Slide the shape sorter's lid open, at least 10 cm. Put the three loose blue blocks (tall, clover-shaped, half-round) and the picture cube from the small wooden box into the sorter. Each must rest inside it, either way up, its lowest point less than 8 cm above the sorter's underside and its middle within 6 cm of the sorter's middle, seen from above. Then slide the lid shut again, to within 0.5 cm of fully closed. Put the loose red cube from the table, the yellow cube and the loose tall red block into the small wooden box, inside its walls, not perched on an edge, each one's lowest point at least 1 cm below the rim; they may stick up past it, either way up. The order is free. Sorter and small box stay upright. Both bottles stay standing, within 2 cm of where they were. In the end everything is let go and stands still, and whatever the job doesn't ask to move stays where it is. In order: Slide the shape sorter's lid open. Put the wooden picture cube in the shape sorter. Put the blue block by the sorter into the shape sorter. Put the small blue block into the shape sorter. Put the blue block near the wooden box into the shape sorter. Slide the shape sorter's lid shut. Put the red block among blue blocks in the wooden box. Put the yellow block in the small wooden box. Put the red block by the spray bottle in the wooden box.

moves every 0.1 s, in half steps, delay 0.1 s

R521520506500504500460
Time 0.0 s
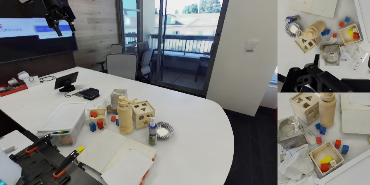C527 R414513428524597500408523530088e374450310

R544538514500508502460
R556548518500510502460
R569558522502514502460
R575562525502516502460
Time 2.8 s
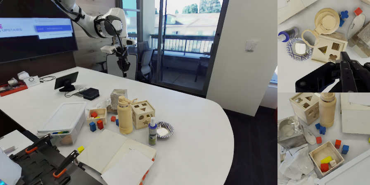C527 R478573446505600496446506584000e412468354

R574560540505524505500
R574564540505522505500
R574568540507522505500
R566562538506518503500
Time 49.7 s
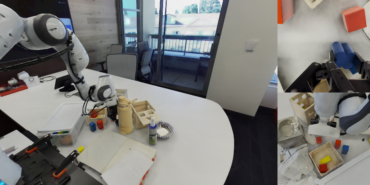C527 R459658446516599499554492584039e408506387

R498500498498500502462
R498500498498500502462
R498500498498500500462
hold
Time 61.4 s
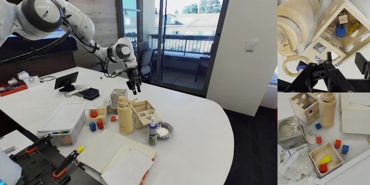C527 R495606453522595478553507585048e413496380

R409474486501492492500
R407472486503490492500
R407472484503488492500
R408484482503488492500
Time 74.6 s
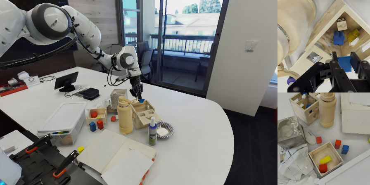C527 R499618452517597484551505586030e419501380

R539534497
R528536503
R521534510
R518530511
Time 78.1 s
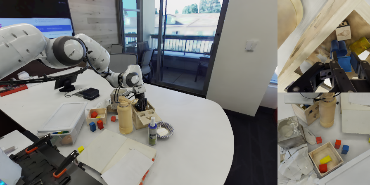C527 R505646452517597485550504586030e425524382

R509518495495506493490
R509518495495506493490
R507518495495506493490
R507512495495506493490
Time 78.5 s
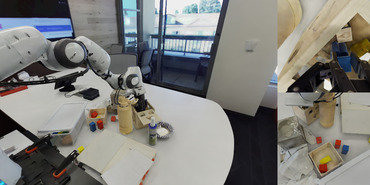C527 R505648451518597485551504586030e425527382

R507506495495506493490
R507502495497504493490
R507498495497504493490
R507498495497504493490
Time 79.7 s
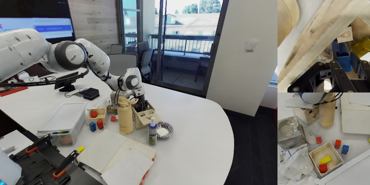C527 R506650451521596483553504585030e425529383

hold
hold
hold
hold
hold
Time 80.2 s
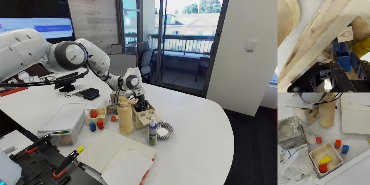C527 R506650451520596483553504585030e425529383

R500502500500500500514
R500502500500500500510
R500500500500500500510
hold
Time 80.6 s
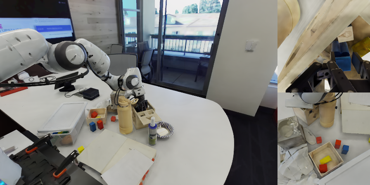C527 R506650451520596482553504585038e425529383

hold
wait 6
R497456495
R492410490498500502500
R491368492497498504500
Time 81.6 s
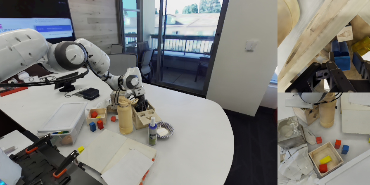C527 R506649451521596483553504585040e425527382

R488340490499494504500
R484332489501482506500
R478336486501470508500
R463356481500462510500
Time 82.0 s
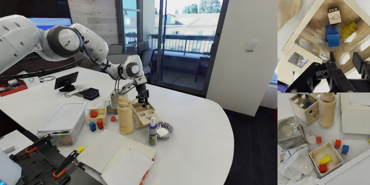C527 R509628454522596485550502586040e423514381

R446376482500460512500
R416410483502458513500
R395436485502456513500
R403462487502462511500
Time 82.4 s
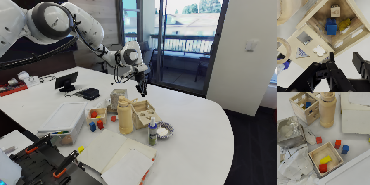C527 R506609454521597489535503594040e421499377

R396482490503460509500
R392494491505458509500
R402500491505462509500
R398500490505458509500
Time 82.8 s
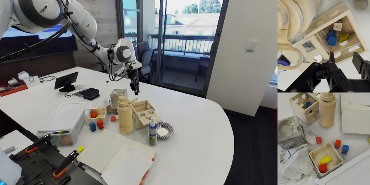C527 R493607455519598492519504598040e416490375

R396498492505456509500
R406496492503458507500
R400496490503456507500
R396498490505454507500
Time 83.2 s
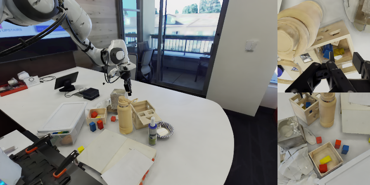C527 R481608456516599496501504600040e414485372

R408498490505460507500
R403498483503458507500
R400496478503454507500
R412496478503460507500
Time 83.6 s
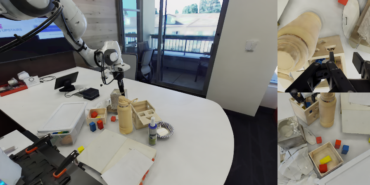C527 R469610457513599499482504598040e411481371

R408496471503458507500
R405496465503456507500
R417496463503460507500
R413496454503460507500
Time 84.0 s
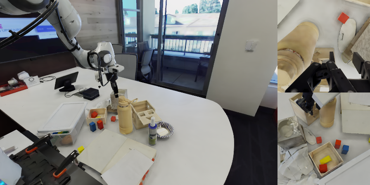C527 R457611455509600500464504593040e409478369

R412494446503458507500
R416494445503460507500
R413494440503460507500
R410494437503460507500
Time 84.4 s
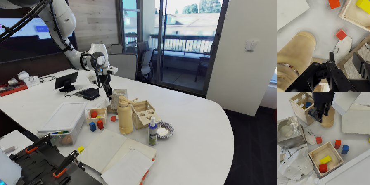C527 R445613450506600500449503586040e407474366

R408494433503458507500
R405498430503460505500
R405500430503462505500
R414500434501466504500
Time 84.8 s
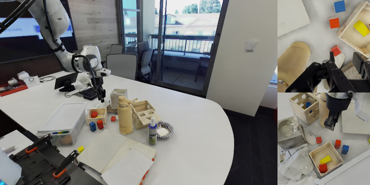C527 R433614444502600500435502576040e405470362

R420514437502470502500
R425528440504474503500
R444524451504480501500
R454542459504486501500
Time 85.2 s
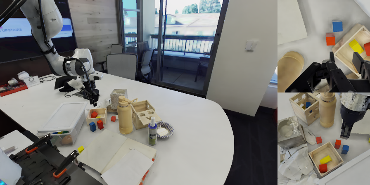C527 R422618437500600498426501567040e404468361

R464554471504490499500
R469556478506492499500
R476562484504496499500
R484558489
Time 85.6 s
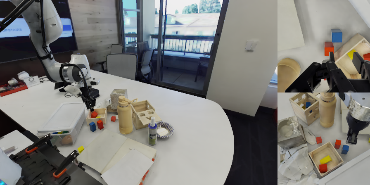C527 R418625433500600499423501564040e404470363

R489550494
R492540499
R493532503
R493526503
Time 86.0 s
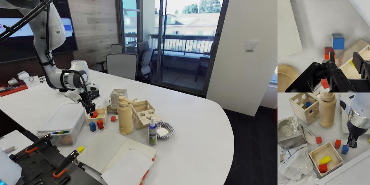C527 R417632431500600498423501564040e405474367

R491524503
R491522503
R491522503
R491520503
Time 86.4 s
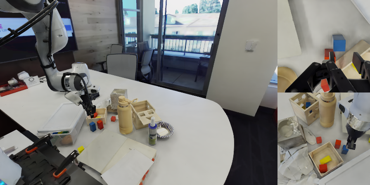C527 R417636431500600498423501564040e405477370

R493514503
R493508503
R493504503
R491500503
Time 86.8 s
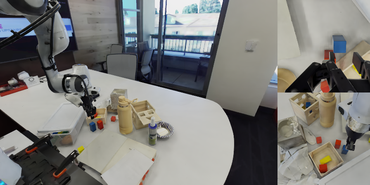C527 R417638432500600498423501564040e405478371

R492500501
R492500499
R493500495
R495500493
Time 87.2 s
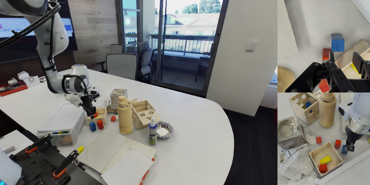C527 R416638433501600500423501564040e405479371

R499498494
R501496496
R500496498
R500496498
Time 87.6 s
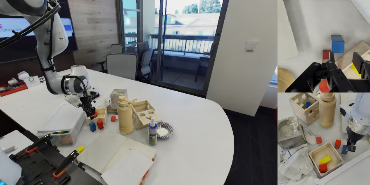C527 R416638432501600500423500564040e404479371

R500496498
R500496498
R500496500
R500496500
R500496500
R500496498
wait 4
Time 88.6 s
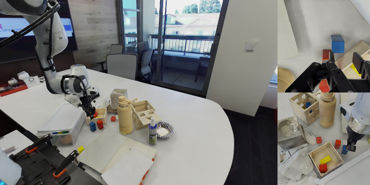C527 R416638432501600500423500564040e404478371

hold
R502518498500496502512
R504536499500494500512
R504552499502494500509
R504562501
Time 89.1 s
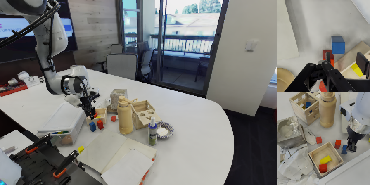C527 R416639431501600500422501563052e405479372

R503566505
R503552509
R502546514
R503540517
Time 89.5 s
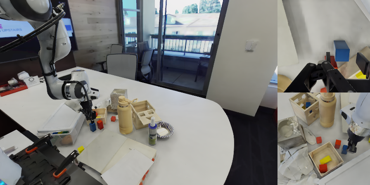C527 R416645429500600500422500563052e406483374

R503538517
R503540515
R504540513500498500500
R504540513
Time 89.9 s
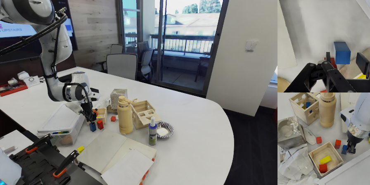C527 R416648429500600500422500562052e406485376

R503536515
R503532515
R503526515
R503522515
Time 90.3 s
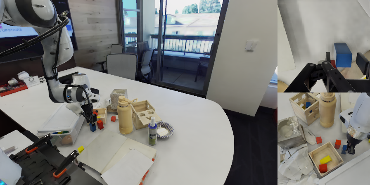C527 R416650429500600500422500562052e407487377

R504520513
R504518513
R502518511
R501514508
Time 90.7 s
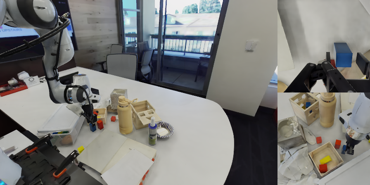C527 R416651430500600500422500562052e407488378

R501508504
hold
hold
R500496498
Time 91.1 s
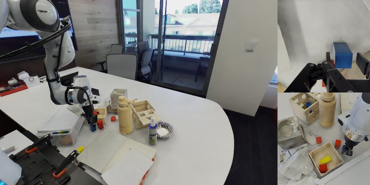C527 R416653431500600501422500562052e407490379

R500496498
R500496498
R500496498
R500496498
R498496498
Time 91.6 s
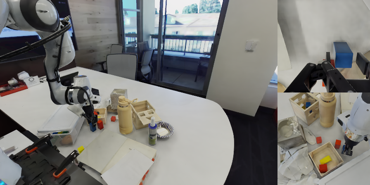C527 R416653431500600501421500562052e407490379

R498496498
R498496498
R498496498500500500460
R498496498500500500460
R498496498500500500460
R498496498500500500462
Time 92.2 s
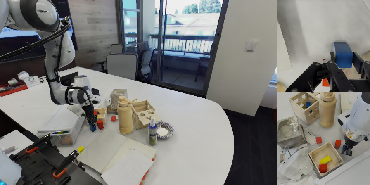C527 R416653431500600501421500561034e407490379

R498496498500500500470
R498496498500500500470
R498498498500500500471
hold
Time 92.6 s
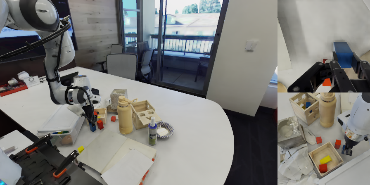C527 R416653431500600501421500562030e407490379

hold
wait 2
R499456496498500500490
R498412489496500501490
R498372489
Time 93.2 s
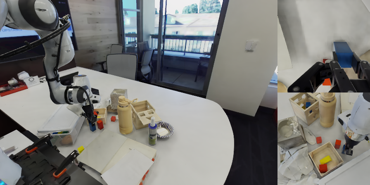C527 R416651431500600501421500562030e406488378

R498346489
R513348496498502502490
R525358498
R547388510498510502490
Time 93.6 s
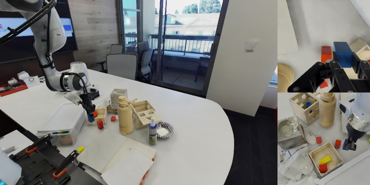C527 R417632433500600501421499562030e404475368

R561412521496518501490
R574442531496526501490
R582462543495532503490
R574480543495530503490
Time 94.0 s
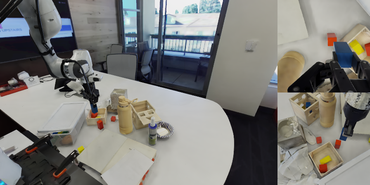C527 R425617436501600502427499568030e403467360

R577490546495536503490
R582498551493542503490
R573506549493540503490
R578506552493544503490
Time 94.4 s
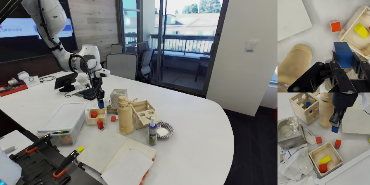C527 R435613441500600502438499579030e405468360

R584508553495548503490
R571508545495540503490
R578508542495542503490
R584506541493548505490
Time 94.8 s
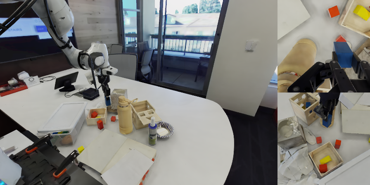C527 R444611447500600502453499588030e408471362

R569508533493540503490
R580506532495542503490
R586506529495548503490
R571508523495540503490
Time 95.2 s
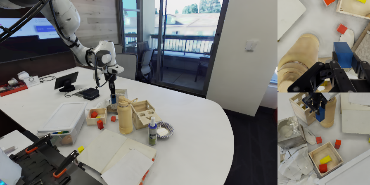C527 R455609451499600501472499596030e411475365

R580506520495542505490
R588506518495546505490
R574508515495538505490
R583508513493542503490
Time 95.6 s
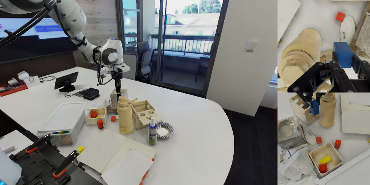C527 R463608453498600502488498599030e413478366

R590508510493546503490
R578508510495540503490
R586508509495540503490
R592508508495544505490
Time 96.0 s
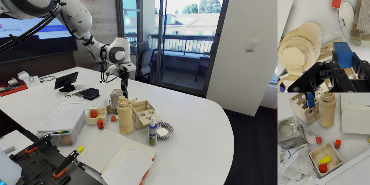C527 R475606454498600502508498600030e417482368

R586508507495540505490
R594516508495542505490
R600524510495542503490
R582528508495534503490
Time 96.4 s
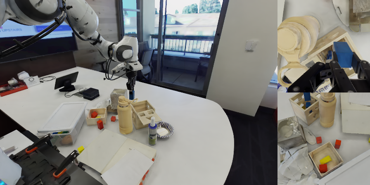C527 R487605454497600502525499597030e421486369

R574550509495532503490
R562566507495530503490
R552568507495526503490
R540570505495522503490
